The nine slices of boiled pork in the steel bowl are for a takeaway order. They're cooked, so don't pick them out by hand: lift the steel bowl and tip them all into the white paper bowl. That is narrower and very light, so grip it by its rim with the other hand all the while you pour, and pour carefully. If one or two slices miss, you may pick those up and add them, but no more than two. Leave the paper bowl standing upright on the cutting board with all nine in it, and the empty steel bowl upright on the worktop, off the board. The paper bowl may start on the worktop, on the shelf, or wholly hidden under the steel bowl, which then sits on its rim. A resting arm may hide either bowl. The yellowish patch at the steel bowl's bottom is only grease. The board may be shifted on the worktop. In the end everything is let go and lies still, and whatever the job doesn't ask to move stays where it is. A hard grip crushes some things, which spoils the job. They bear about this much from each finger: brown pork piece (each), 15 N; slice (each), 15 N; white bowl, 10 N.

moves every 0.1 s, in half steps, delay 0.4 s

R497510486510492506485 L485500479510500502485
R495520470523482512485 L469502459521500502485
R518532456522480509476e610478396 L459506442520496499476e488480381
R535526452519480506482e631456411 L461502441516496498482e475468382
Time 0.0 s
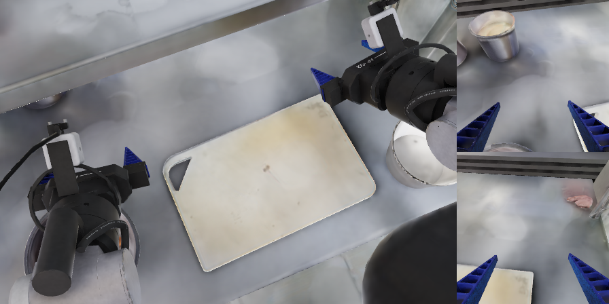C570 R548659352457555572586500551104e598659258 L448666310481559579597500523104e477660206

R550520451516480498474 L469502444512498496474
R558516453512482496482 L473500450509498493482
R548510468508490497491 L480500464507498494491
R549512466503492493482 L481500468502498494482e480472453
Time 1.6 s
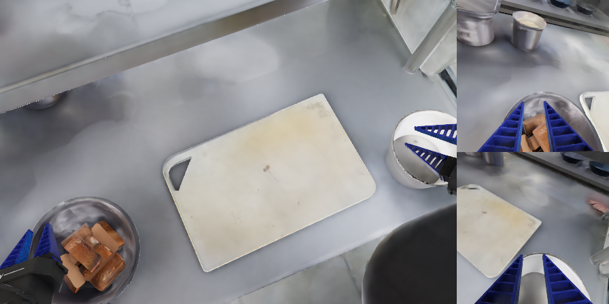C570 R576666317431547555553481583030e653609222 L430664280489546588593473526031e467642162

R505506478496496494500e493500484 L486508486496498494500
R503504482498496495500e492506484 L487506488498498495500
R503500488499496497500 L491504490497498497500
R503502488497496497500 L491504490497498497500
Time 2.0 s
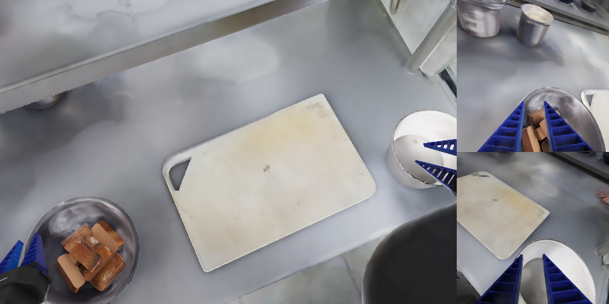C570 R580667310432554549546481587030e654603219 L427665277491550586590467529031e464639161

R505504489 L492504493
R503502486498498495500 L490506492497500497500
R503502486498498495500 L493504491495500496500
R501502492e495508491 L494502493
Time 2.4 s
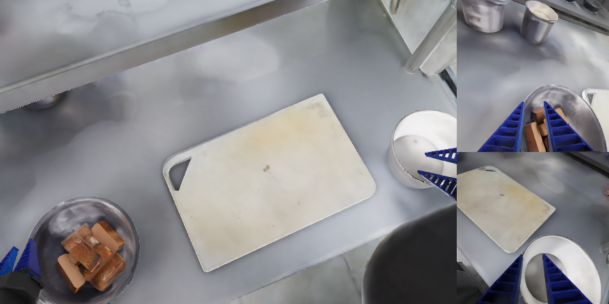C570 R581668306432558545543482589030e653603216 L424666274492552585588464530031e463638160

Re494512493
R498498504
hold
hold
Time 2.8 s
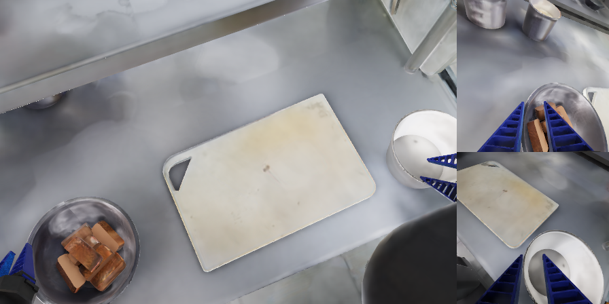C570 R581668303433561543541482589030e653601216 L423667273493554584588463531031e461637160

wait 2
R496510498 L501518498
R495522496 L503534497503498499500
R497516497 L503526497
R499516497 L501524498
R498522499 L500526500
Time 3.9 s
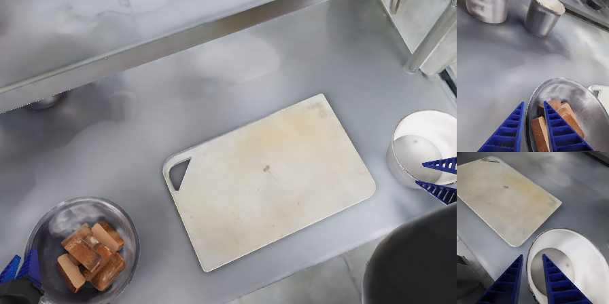C570 R580672303433561543541482589030e652604215 L423673272493553584587462531031e464638160

R501514498 L501512503500500500495
R500512500 L500512504
R500512500 L498512504
R500512500 L499512502
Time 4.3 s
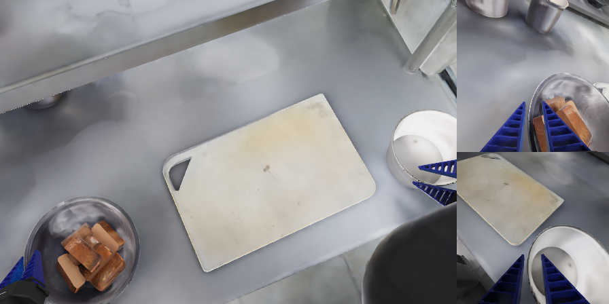C570 R580675303433561543540482590025e652606216 L423677272493554584587462532025e465639160

R501510498 L501506503
R501506498500500500483e504492506 L503502503502500501478
R500502500500500500483e506490507 L500500504502500501478
R502504496498500499494 L501500503500500500492
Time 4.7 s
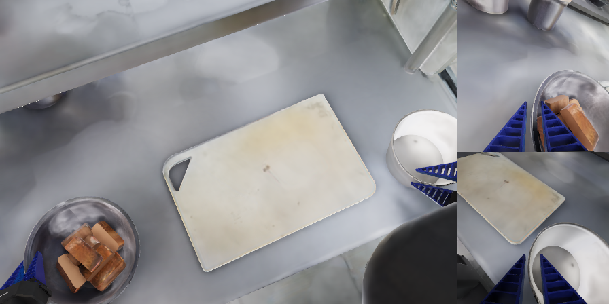C570 R580677303433561542540482590023e652607216 L423680272493554584587463532023e466640161

R502504496 L501498503500500500493
R502504496 L501498503502500501493
R502504496 L501500503500500500493
R502502496
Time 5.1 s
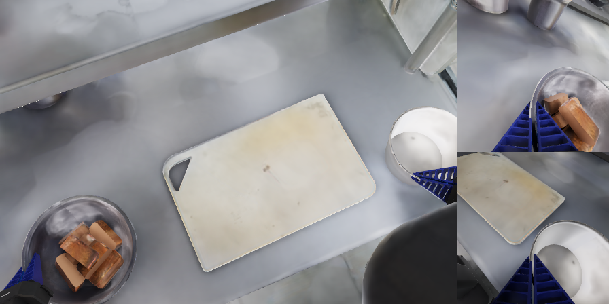C570 R580677303433560543540481590005e652607217 L423680272492554584587463532008e466640161

hold
hold
hold
hold
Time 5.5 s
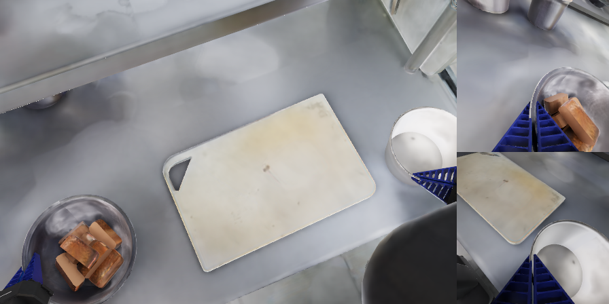C570 R580678303433560543540482590005e652607217 L423680272492554584587463532008e466640161

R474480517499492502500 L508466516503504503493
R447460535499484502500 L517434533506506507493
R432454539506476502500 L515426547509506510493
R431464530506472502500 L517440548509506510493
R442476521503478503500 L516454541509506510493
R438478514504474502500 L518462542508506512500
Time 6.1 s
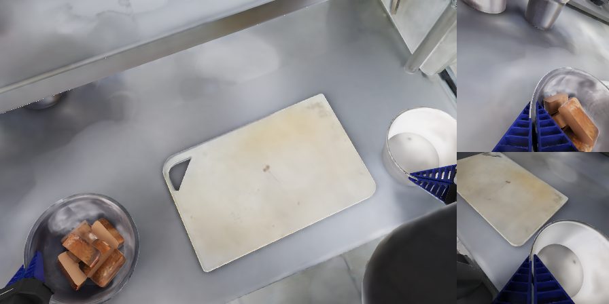C570 R577676304431561539538484591005e654607222 L425677274493554584588463531008e465640162

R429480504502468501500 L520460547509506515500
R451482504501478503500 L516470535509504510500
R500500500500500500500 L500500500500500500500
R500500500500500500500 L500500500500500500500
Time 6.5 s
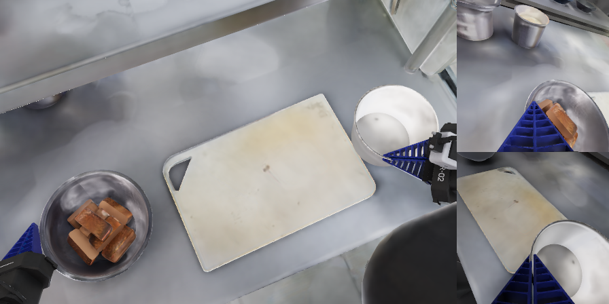C570 R565670309425560527520483596005e657610239 L428665283493548587592469525000e462641165

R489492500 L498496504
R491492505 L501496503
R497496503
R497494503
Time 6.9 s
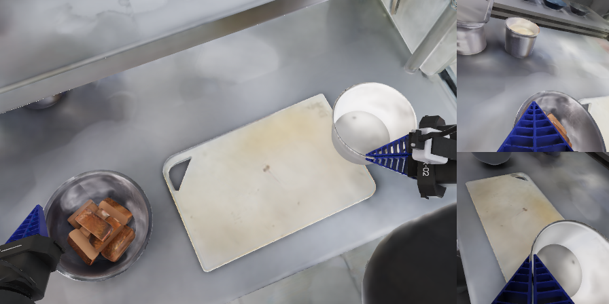C570 R559670309423561519510483598005e658611249 L431661288493545589594472521000e461643168

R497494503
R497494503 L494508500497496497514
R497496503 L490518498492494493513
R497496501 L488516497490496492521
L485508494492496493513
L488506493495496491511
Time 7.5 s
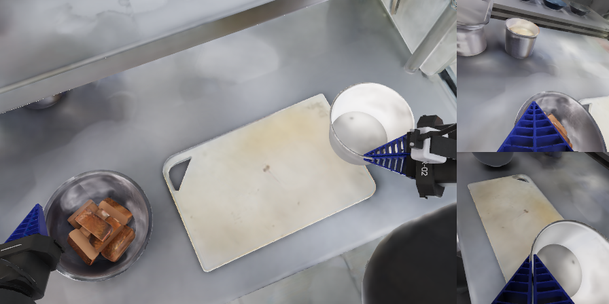C570 R558669309422560517509483598005e657611250 L430661288492545589594473522002e461643168

L495510491497498492506
L495510491496500494500
L493512491496500494500
L493512491496498494500
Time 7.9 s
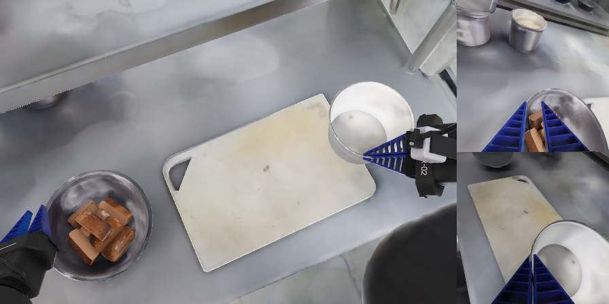C570 R557669309422560518509483598005e657611250 L428664287492550586591468526026e459643170

L495510491496498494500
L496506494
L495504496
L497502497
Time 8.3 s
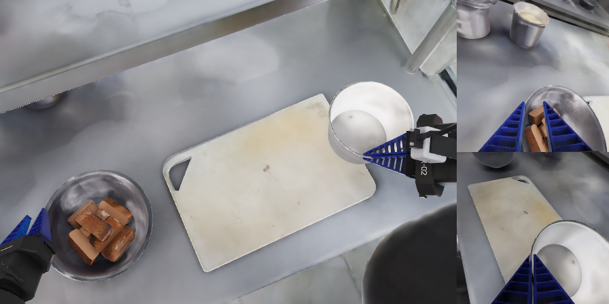C570 R557668309422560518509483598005e657611250 L428666286495552585589464527030e457642170

hold
hold
hold
hold
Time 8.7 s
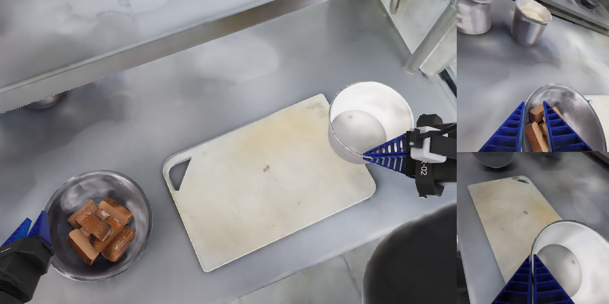C570 R557668309422560518509483598005e657611250 L428667285495553584588463528030e457642170

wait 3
L501518498
L502536496
L503528497
L503522499
L500524500
L501528498
L502516501
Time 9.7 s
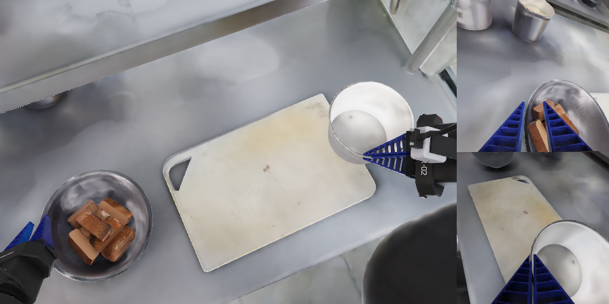C570 R557668309422560518509483598005e657611250 L427671284495554584589463528030e459643169

L502512501499500497492
L502512501501500498492
L501514503
L501512503
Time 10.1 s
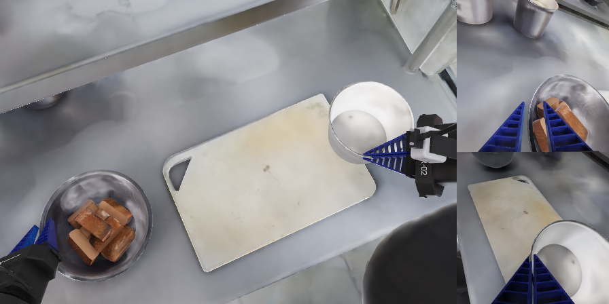C570 R557668309422560518509483598005e657611250 L427675284495554584589463528030e461644169

L502512501
L503512503
L502510501
L501504503500500500478
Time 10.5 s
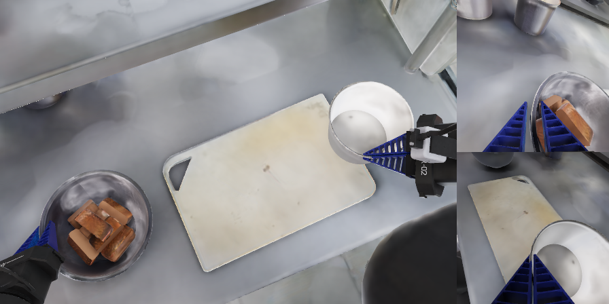C570 R557668309422560518509483598005e657611250 L427678284496554584588463528023e461644169

L501500503500500500478
L501500503500500500492
L501500503500500500494
L501500503500500500494
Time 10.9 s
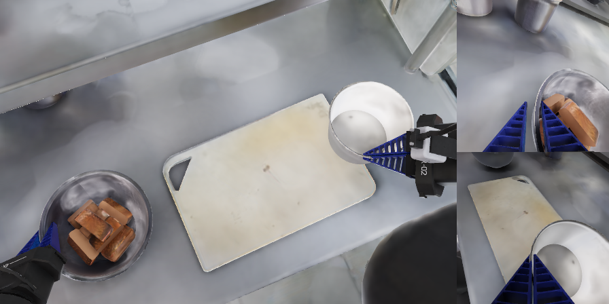C570 R557668309422560518509483598005e657611250 L427680284496554584588463528016e462645169

L502500501500500500494
hold
hold
hold
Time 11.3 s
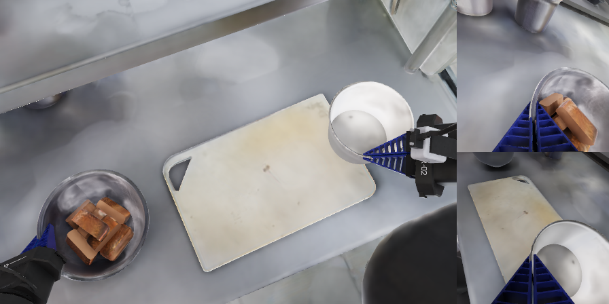C570 R557668309422560518509483598005e657611250 L427680284496554584588463529007e462645169

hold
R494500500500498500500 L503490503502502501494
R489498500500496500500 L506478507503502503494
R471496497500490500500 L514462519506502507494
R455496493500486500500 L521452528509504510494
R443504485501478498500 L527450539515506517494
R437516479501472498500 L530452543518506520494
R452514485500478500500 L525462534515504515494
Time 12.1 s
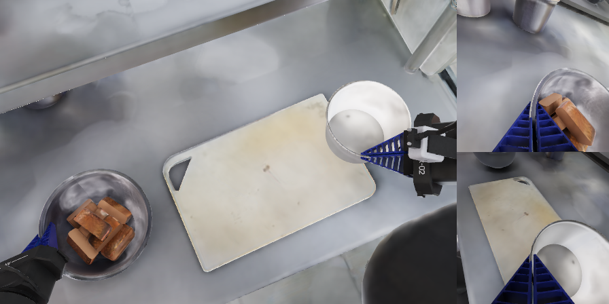C570 R555668309421560516507483598005e657612253 L428678285496554584589464528007e462645169

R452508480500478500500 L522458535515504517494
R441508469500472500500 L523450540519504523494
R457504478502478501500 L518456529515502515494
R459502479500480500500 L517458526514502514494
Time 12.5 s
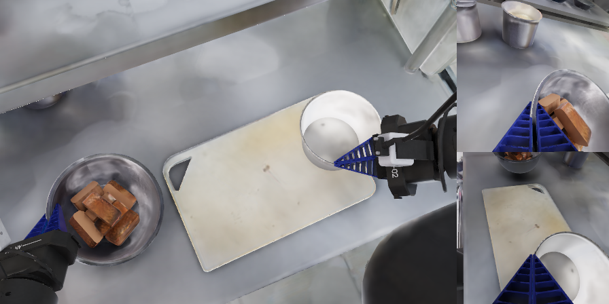C570 R545669306421561505493482598003e654615264 L433671291493547588593472523007e464647171

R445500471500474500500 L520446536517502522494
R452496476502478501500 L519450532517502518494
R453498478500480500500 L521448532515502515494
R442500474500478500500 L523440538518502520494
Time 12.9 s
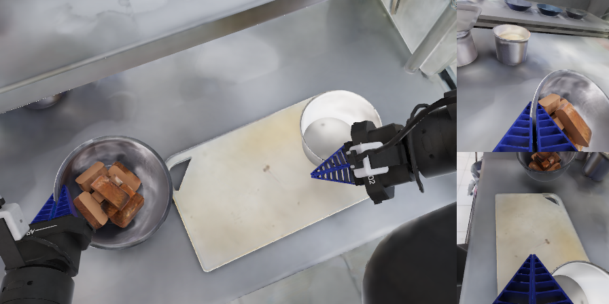C570 R535671301421561491475482595003e647622274 L437664297489537592597483519007e469650174

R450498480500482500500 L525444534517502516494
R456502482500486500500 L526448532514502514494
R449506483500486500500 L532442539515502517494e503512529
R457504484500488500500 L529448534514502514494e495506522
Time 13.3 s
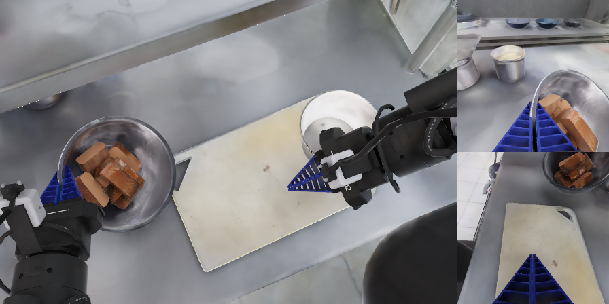C570 R524670295423561478460482590003e638627283 L441655304485526595599495517007e473653178

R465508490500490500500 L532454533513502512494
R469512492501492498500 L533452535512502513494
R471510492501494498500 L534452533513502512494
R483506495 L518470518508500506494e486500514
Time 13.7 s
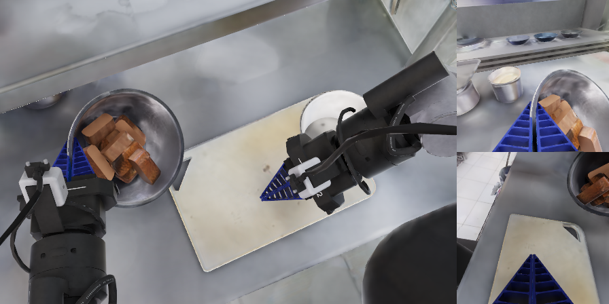C570 R514671291426560470451482585003e627632289 L446646311484516597599505516007e476656184

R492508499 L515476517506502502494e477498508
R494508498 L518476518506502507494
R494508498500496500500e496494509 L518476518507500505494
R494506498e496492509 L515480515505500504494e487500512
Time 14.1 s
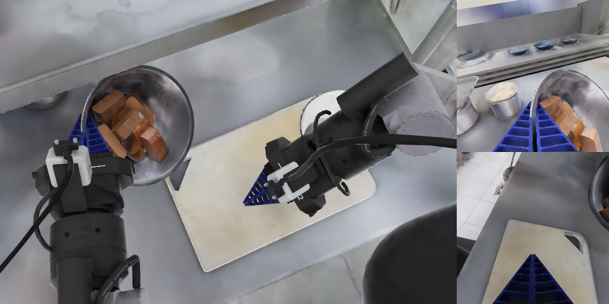C570 R508672290428561467447482583003e620634292 L452640317483509598598512516007e478659190

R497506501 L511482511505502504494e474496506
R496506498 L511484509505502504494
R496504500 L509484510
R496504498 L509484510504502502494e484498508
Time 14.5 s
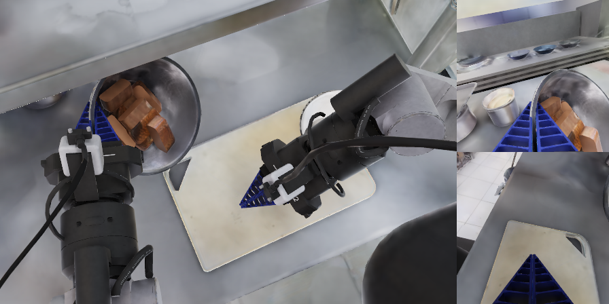C570 R507673289428560466446482582003e619635292 L455637319483507598598514516007e478659192

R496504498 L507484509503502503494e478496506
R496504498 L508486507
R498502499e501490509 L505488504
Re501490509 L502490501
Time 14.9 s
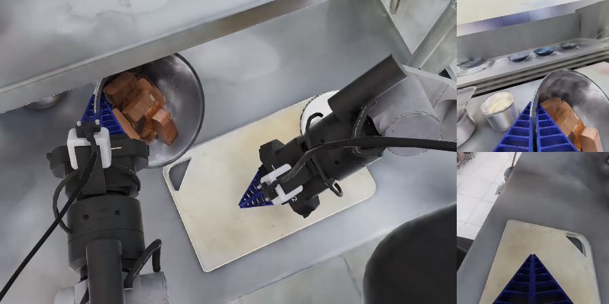C570 R506674289428561466446482582003e619634293 L457635322483505598597516516007e475659194

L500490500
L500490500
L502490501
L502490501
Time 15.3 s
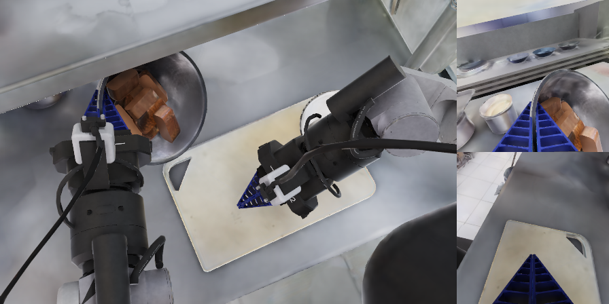C570 R506675289428561466446482582003e619634293 L458634323484504599597517516007e473659195

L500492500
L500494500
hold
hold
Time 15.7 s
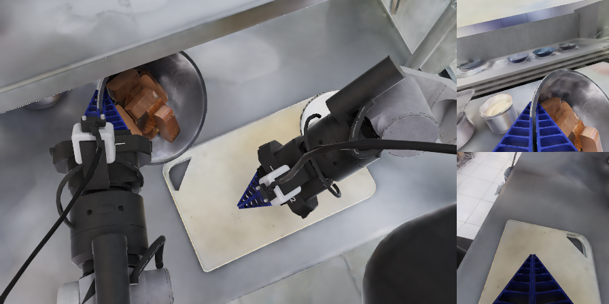C570 R506675289428561466446482582003e619634294 L458634323484504599597517516007e473659195

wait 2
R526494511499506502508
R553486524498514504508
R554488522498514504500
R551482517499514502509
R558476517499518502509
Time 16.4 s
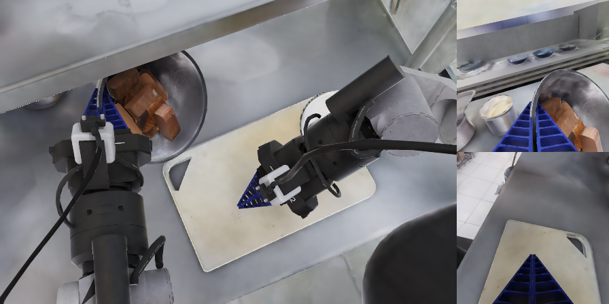C570 R507675290428561466446482582004e620633293 L458633323484503599597517516007e473659195

R551478517499516502505
R552480515498516499510
R558476517501518498509
R552480515501516498505
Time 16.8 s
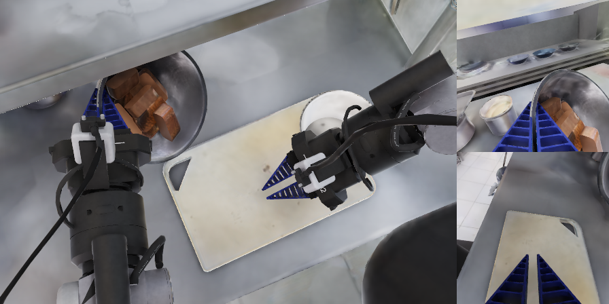C570 R518671295424559474456482588016e632628288 L458633323484503599597517516007e473659195

R553484517499518497500
R556488523499518497500
R550492520502516496500e532474459
R529494509502510496500e516494472
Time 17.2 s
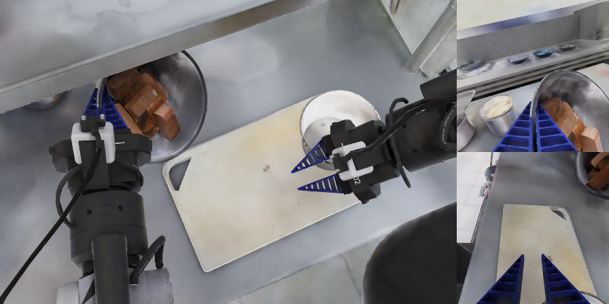C570 R530667298421559484467482593027e644619281 L458633323484503599597517516007e473659195

R522498509499506497500
R524500514501506498500
R528504516501508498500
R521502513501506498500
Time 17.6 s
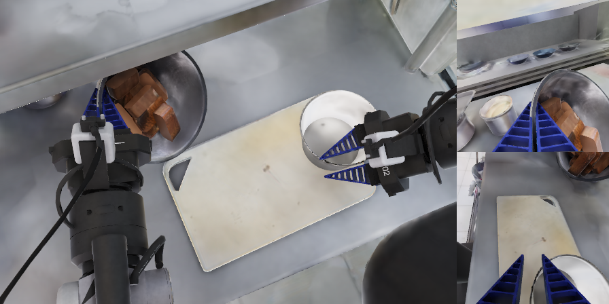C570 R539665303421561492477482596028e651612275 L458633323484503599597517516007e473659195

R517502511501506498500
R514500508
R513502505499504497500e501510487
R512502507e500512489
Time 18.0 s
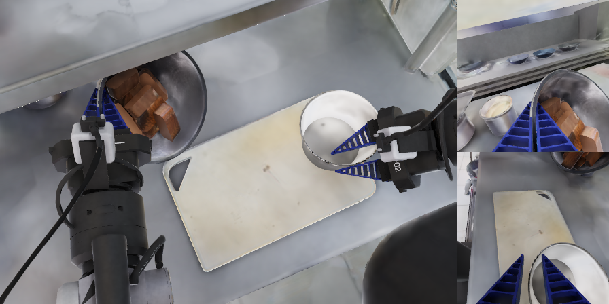C570 R544664305422562496482482597028e653610271 L458633323484503599597517516007e473659195

R510500508500504500500
R512500507
R507500503
hold
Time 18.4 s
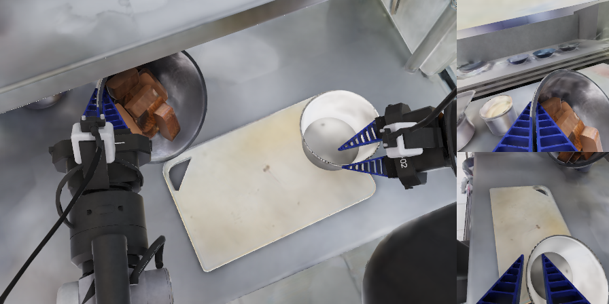C570 R547665307422563499484482597028e654610269 L458633323484503599597517516007e473659195

hold
hold
R503514499501502498500
R505528498
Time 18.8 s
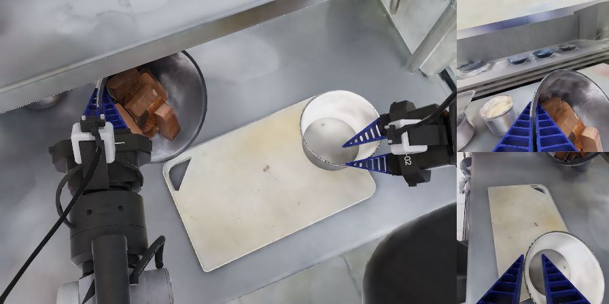C570 R548664308422563500485482597028e654610267 L458633323484503599597517516007e473659195

R503532493
R503528497
R503522497498502499500
R501512498
R499510497500502500494
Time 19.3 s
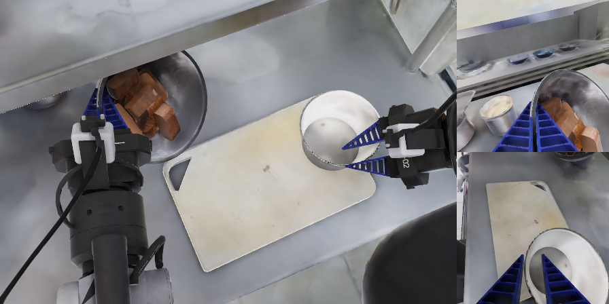C570 R549668308423564501486482597028e654612267 L458633323484503599597517516007e473659195

R500512500500500500494
R500514496
R500512500e494518493
R500512500e494518493
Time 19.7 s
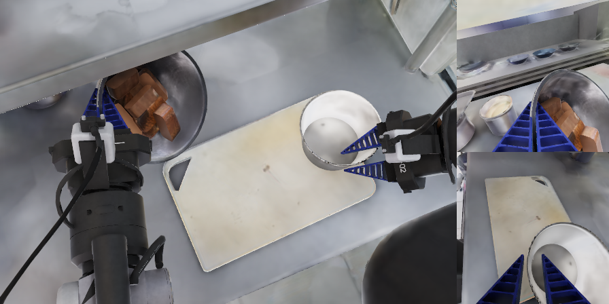C570 R549671308423564501487482597027e654614266 L458633323484503599597517516007e473659195

R499508502
R498504499500500500483
R497500501500500500483
R497498501502500501494
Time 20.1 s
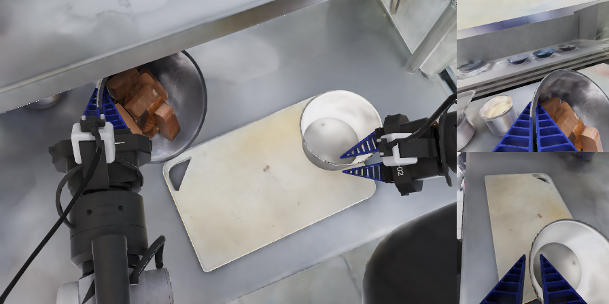C570 R549674307423564501487483598022e653616265 L458633323484503599597517516007e473659195

hold
hold
hold
hold
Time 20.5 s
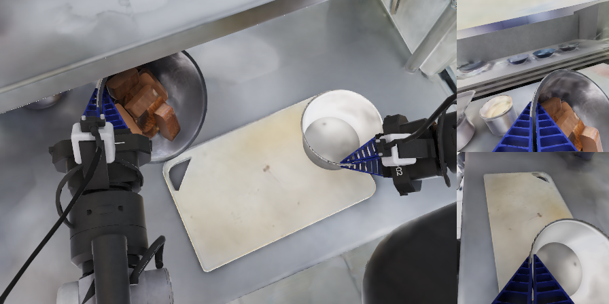C570 R549675308423564501487482598004e653617265 L458633323484503599597517516007e473659195

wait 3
R494494498500498500500
R492488494
R475480488500490500500 L502500501
R462476482500486500500 L504500502502502501494
R446482474500482500500 L506500502502504501494e471490492
R441494465500476500500 L506506500497504501494e464488492
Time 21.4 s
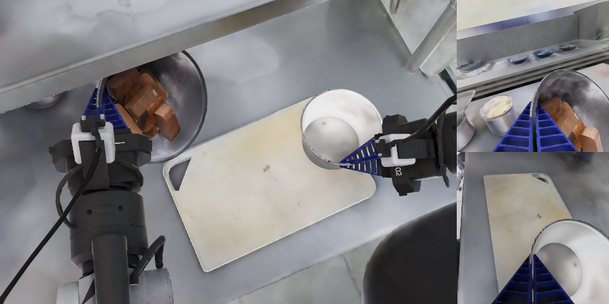C570 R549674307423564501487482597004e653617265 L458633323484503599597517516007e473659195

R456496476499482502500 L504506502
R457500478500484500500 L506502502500504500494
R446502469501480498500 L506502500
R458498476500484500500 L502504501497502501494
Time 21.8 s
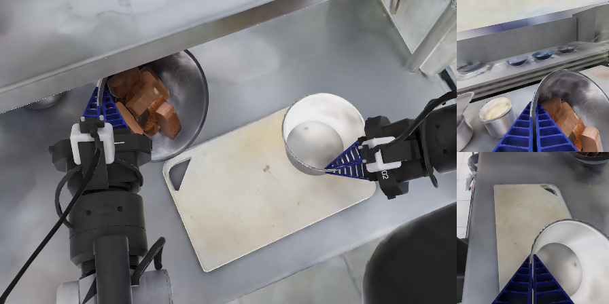C570 R542671304423564494478482596004e650618271 L458632323485502599598516515007e471658194

R460498477500486500500 L504504502497504501494
R447500470500482500500 L506502500
R456498476500486500500
R460502482500488500500 L502502501500504500494
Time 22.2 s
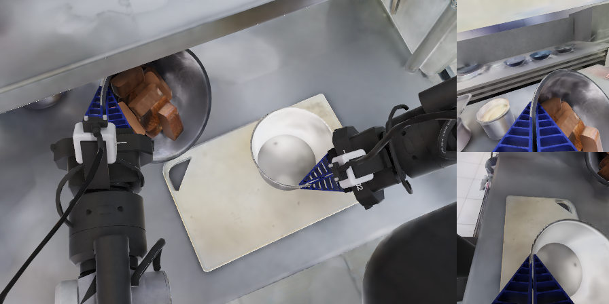C570 R530671296425564482464483591004e641625280 L459633323487502599598518512007e468657194

R456504482500486500500 L504502502e484494496
R457502483500488500500 L500504500
R476502490503492499500 L504504500
R481506492501494498500 L504502502500504500494
